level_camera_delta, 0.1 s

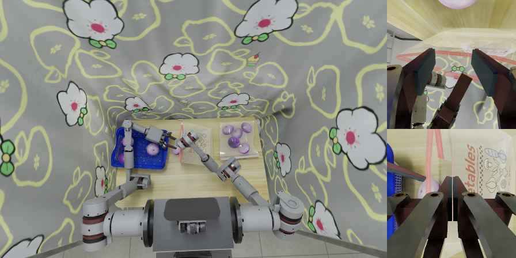R -49 1171 360, 1 94 35, 100 -1 -2, 1. L -110 1206 352, 87 41 -28, 26 11 96, 46. Camera 1347, 0 94 35, 100 0 0

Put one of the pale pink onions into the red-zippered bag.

R501500503501500500499 L497502499500500501501
